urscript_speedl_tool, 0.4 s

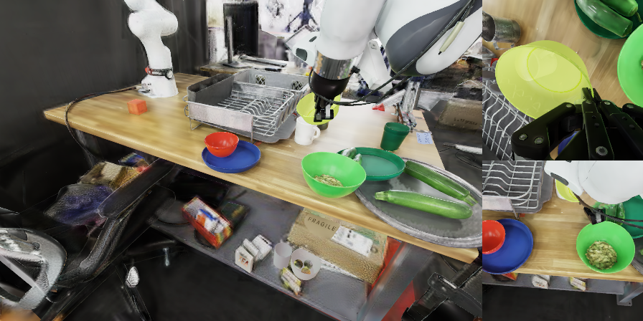R 211 238 581, 12 87 48, -4 49 -87, 4. Camera 404, 1 55 84, 100 -2 0

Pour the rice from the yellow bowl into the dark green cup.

speedl(in_tool([-0.155, 0.079, 0.040, -0.28, -0.35, 0.87]), a=5)
rq_move(255)
